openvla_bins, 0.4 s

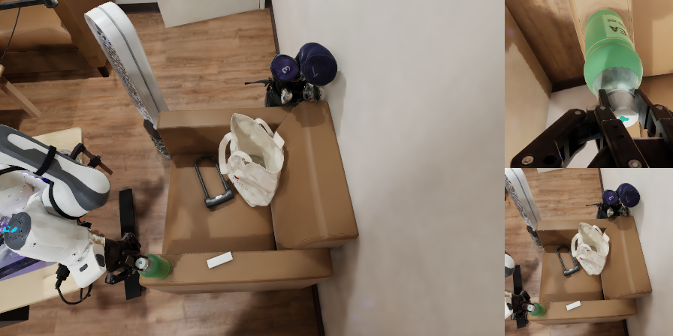R -324 276 822, 38 46 81, 21 -89 41, 29. Camera 1054, 0 -45 -89

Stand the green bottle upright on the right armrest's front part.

128 128 128 128 128 128 0
